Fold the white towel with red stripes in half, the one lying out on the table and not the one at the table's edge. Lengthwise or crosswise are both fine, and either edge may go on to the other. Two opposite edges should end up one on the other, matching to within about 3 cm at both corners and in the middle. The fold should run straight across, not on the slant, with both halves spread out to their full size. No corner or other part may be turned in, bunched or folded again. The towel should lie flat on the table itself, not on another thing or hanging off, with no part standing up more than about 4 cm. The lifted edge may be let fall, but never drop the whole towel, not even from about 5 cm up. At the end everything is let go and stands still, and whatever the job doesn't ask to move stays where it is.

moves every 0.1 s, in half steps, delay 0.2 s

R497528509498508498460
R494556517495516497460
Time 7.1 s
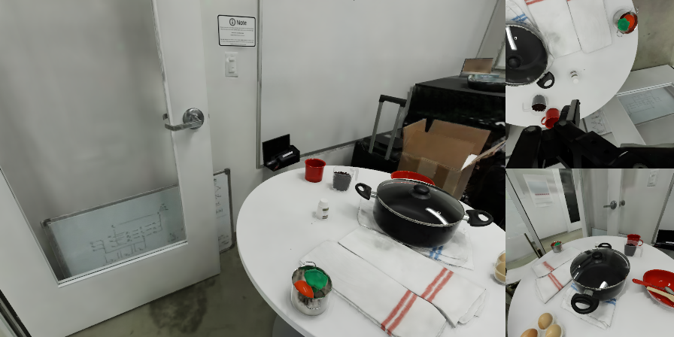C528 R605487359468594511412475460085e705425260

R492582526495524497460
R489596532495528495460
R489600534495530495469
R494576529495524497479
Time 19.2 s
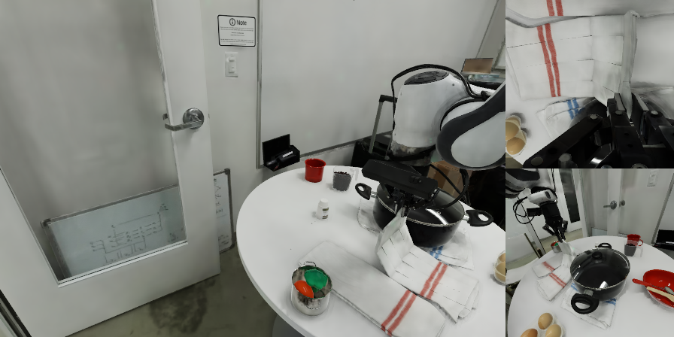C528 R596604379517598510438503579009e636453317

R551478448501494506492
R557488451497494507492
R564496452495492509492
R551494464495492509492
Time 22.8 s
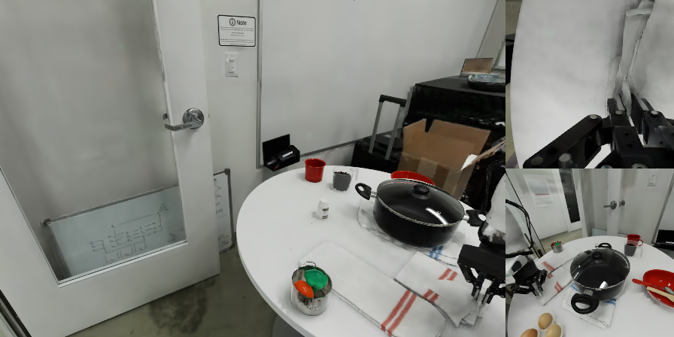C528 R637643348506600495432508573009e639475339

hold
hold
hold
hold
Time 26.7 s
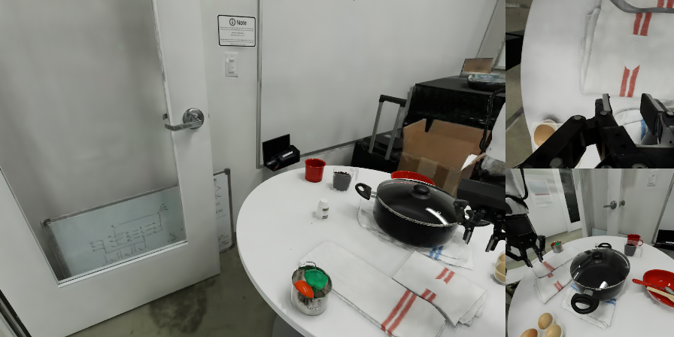C528 R629609357504600495431506572031e655443324

hold
R498504500
R498504500
R498504500
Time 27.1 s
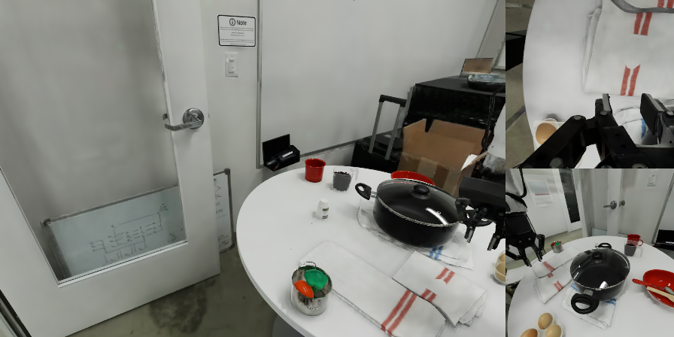C528 R629608357504600495431507572031e655442324

R498504502
R498504502
R498504502
R498504502
R498504502
R498504502
R498504502
R498504502
R498504502
R498504502
R498504502
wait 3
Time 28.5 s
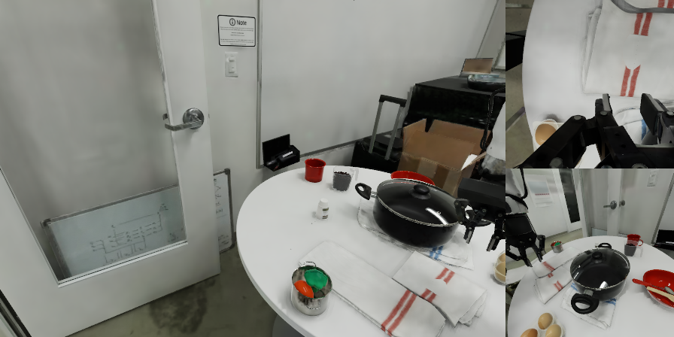C528 R629608357505600495431507572031e655443324

done
